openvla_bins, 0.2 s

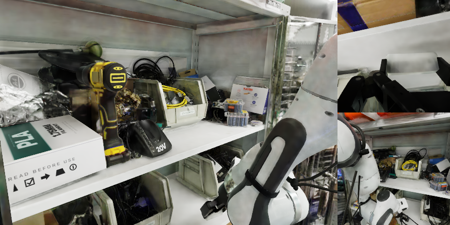R 145 325 725, -28 70 66, -88 9 -47, 70. Camera 536, 2 -98 -20

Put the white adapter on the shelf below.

115 130 144 133 126 130 86
